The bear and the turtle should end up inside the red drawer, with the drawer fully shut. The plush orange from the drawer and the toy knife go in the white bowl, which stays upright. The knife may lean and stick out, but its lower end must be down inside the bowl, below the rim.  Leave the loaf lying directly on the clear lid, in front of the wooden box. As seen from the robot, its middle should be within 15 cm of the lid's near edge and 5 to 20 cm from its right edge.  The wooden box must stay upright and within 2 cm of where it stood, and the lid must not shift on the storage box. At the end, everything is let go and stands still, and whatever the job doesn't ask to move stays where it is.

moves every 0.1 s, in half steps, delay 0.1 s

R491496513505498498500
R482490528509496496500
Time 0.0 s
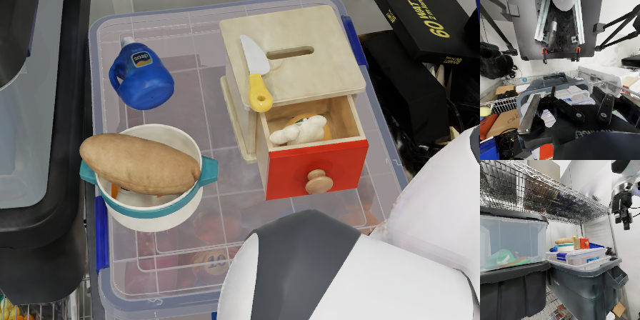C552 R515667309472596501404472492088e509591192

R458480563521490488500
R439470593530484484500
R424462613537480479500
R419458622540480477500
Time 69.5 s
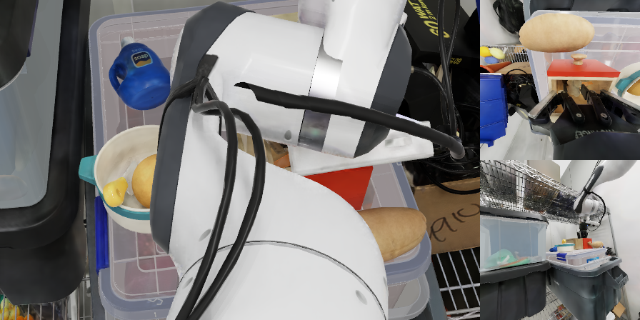C552 R523676386496597524401501483039e502600253

R502414446536500508487
R502414411535498510487
R503446371526496508467
R506478344518494505477
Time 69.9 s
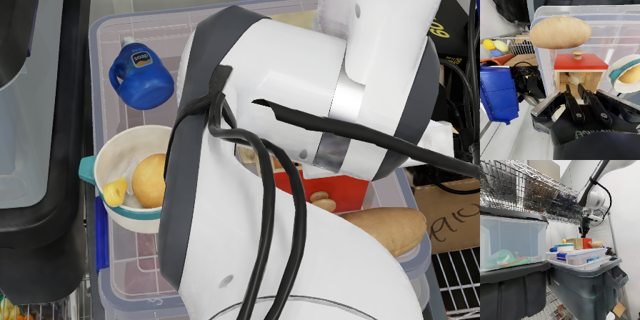C552 R526664383495593537401501486025e503595242

R503528365510494502475
R497568396507494501486
R488576459504494500500
R485570511504494498500
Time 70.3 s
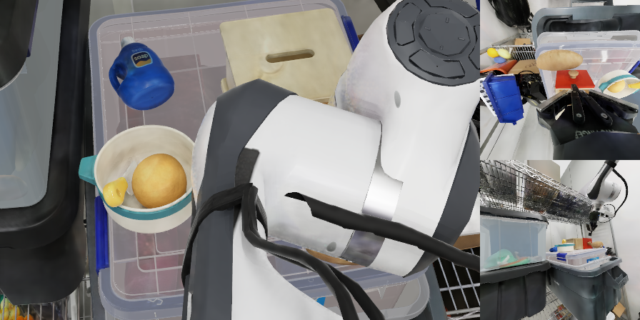C552 R527665366493591540401499486000e506590226

R482544557505494498500
R478522587506494499500
R475508606507494501500
R476500616507494501500
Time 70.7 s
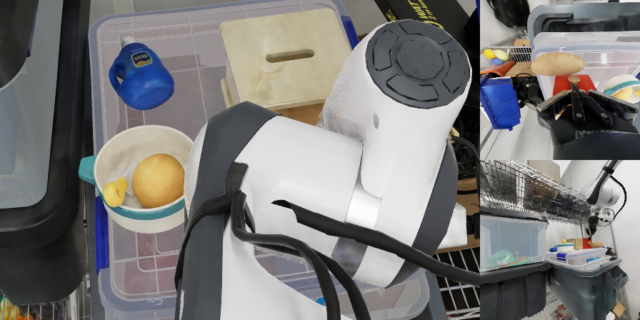C552 R526671370494592539401500486000e505591230

R476500612507494501500
R476500603505494502500
R480502586503494503500
R481500570502494504500
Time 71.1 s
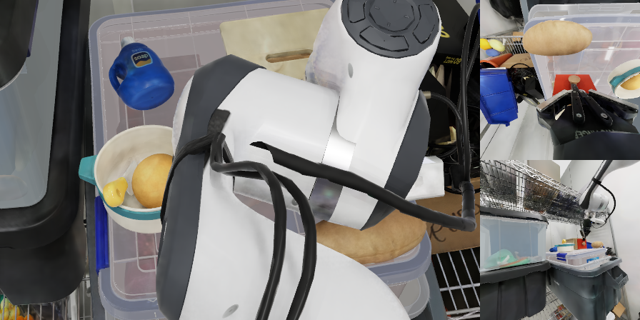C552 R524671384495591541401501486000e503595241

R484500558502494504500
R485498549502494504500
R488498536502494504500
R489500525502496504500
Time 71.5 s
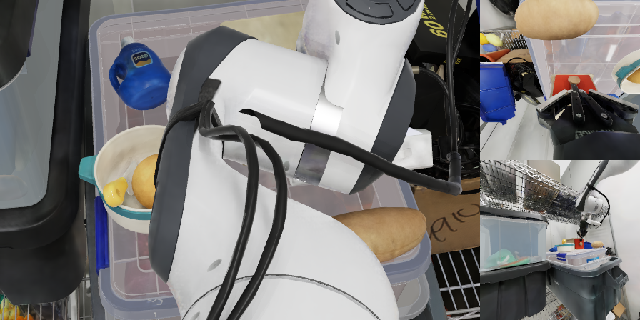C552 R523671391496591541401502485000e502598248

R490500518502496505500
R492500510502496505500
R491500509502496505500
R493500508502496505500
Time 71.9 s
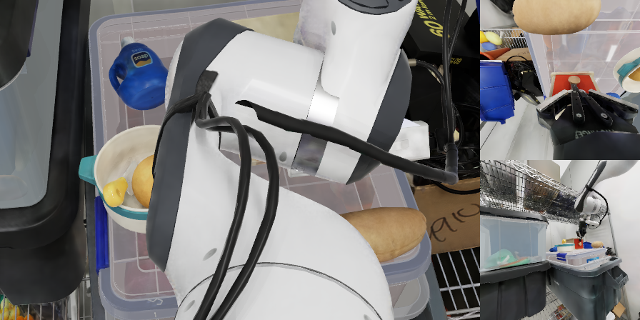C552 R522671392496591540401502485000e502599250

R493500508503496503500
R495500504
R495500504
R495500504
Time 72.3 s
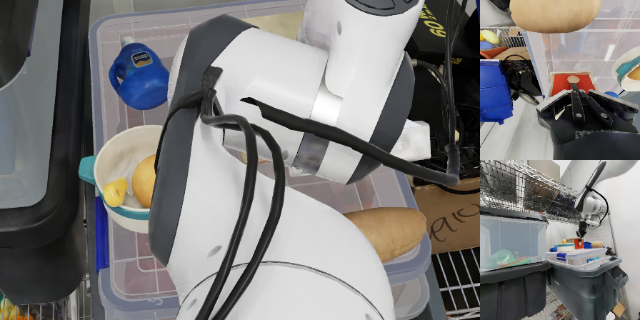C552 R522671393494591541401500484000e502599250

R497500503
R497500503
R499500503
hold
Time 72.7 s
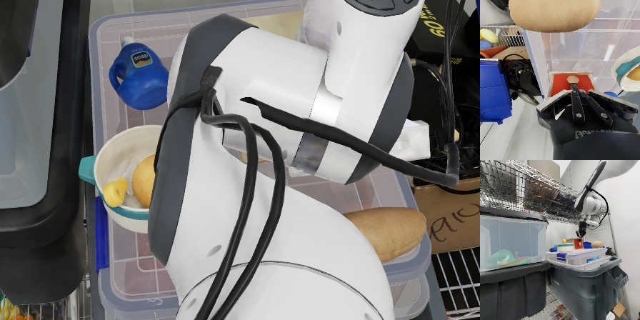C552 R521671393493591541401500483000e502599250

hold
hold
hold
hold
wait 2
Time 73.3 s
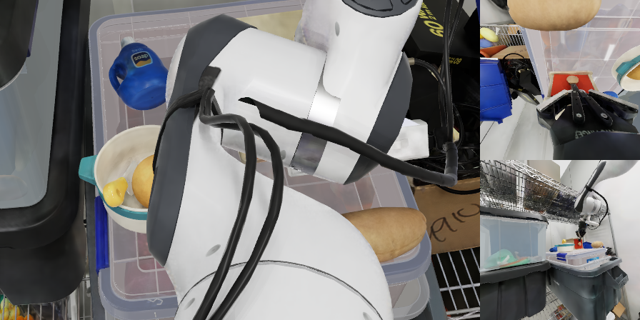C552 R521671393493591542401500483000e502599250

hold
R503494483
R507488466
R505470428501502502515
R504452388501504502515
R492434356505508502540
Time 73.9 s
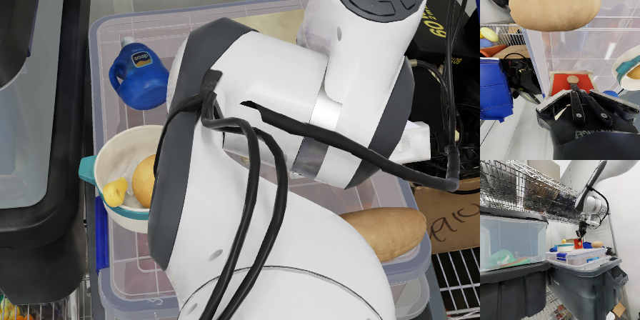C552 R522670392493590543401500484008e502597247

R480422338507512501538
R465426336508514503540
R459436341508514503540
R465458369505512502540
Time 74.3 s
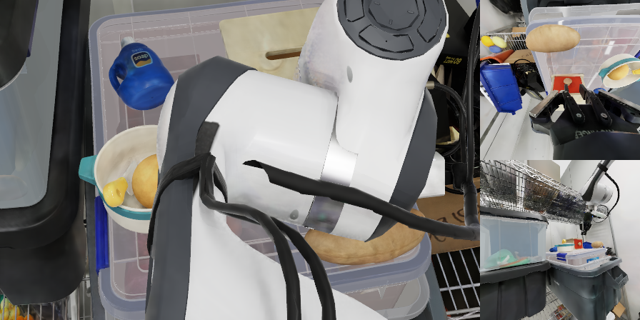C552 R521658376495588548401501488038e505591229

R475476395503512503540
R488496429501508502536
R496506453498508501526
R504512470497506499516
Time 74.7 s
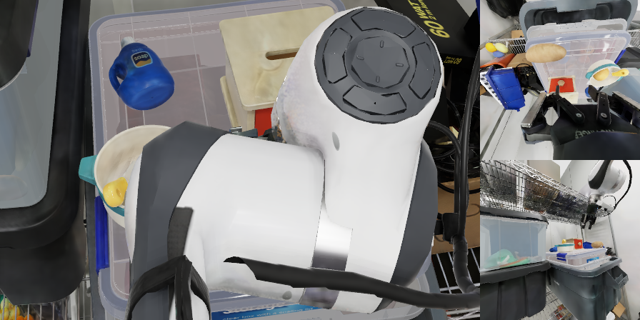C552 R516652364495586551400499491077e507589214

R505512478497506497507
R506510480497506497500
R505508482497506497500
R503504483
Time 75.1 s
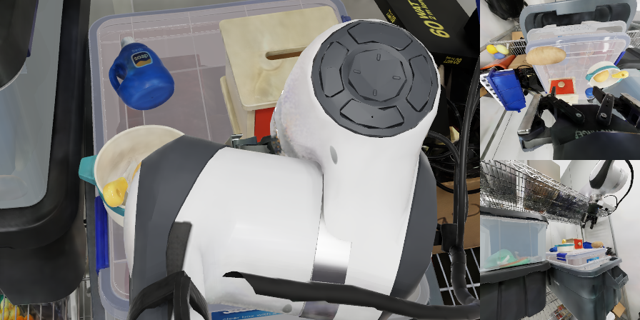C552 R517653363496586551400500492088e507589212

R501500487
R500498489
R499498494
hold
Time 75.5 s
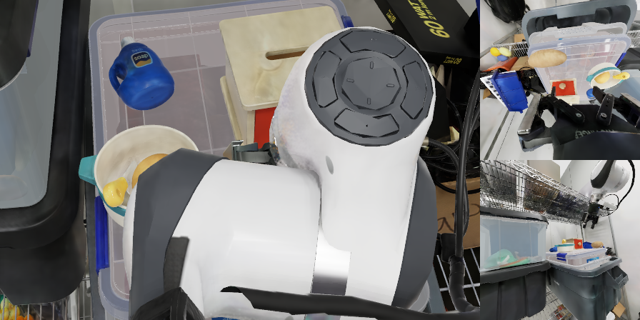C552 R517653361497586550400500494088e507589211

hold
hold
hold
hold
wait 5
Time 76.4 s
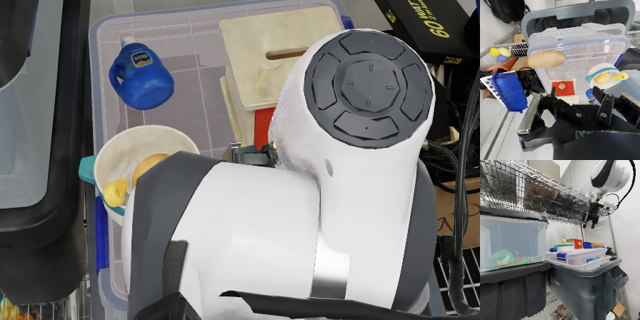C552 R517653361497586550400500494088e508589210

hold
hold
hold
hold
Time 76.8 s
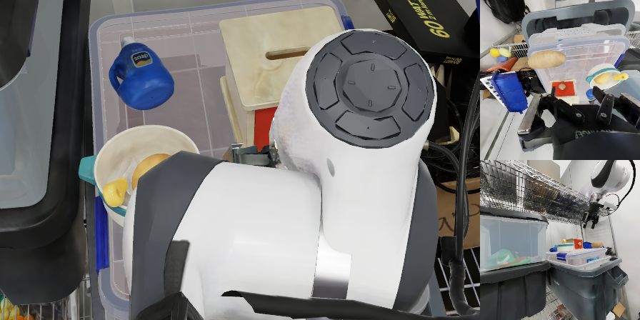C552 R517654361497587550400500494088e508589210

hold
hold
hold
hold
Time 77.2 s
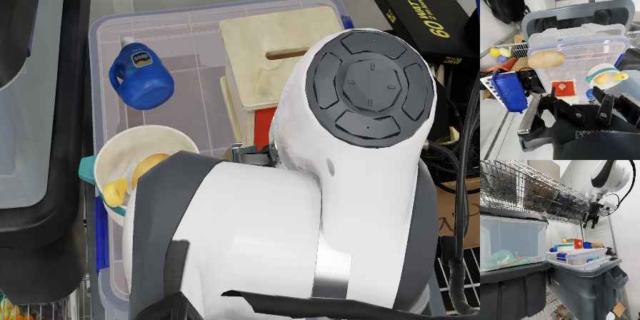C552 R517653361497587550400500494088e508589210

done
